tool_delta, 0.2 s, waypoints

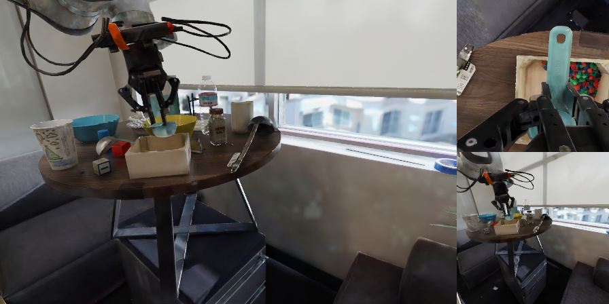R -162 122 530, 16 97 -20, -98 14 -15, 21. Camera 240, -2 36 93, 100 5 0

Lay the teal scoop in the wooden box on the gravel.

R493516539501502500479
